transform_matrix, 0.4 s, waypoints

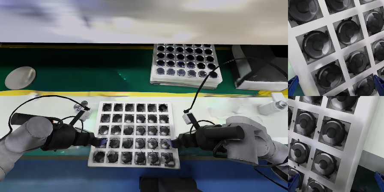R 237 35 111, 18 43 -89, 29 -88 -37, 103. L 243 411 112, 17 -44 -88, -31 -87 37, 103. Camera 152 199 740, 44 -1 -90, 0 -100 1
right matrix: 0.941 0.287 0.178 0.237 0.188 -0.883 0.429 0.035 0.281 -0.371 -0.885 0.111; gripper: 0.103
left matrix: 0.935 -0.313 0.167 0.243 -0.215 -0.873 -0.438 0.411 0.283 0.373 -0.884 0.112; gripper: 0.103

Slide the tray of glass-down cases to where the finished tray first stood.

right matrix: 0.943 0.293 0.161 0.227 0.201 -0.882 0.426 0.046 0.267 -0.369 -0.890 0.105
left matrix: 0.940 -0.303 0.158 0.233 -0.210 -0.877 -0.433 0.422 0.270 0.374 -0.888 0.104
